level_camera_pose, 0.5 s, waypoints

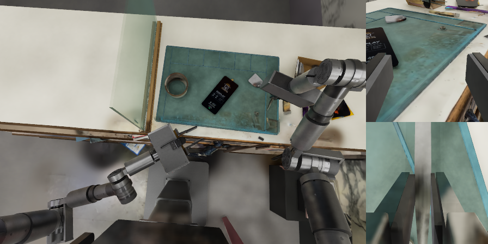R 348 684 235, 8 99 15, 89 -1 -46, 8. L 50 670 89, 88 15 46, 46 1 -89, 40. Camera 997, 0 98 20, 100 0 0
R587671309508599515589499454008 L512668272588515546546501411040

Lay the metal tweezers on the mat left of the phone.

R540671317508599515589500455000 L513667272588514546547500412040
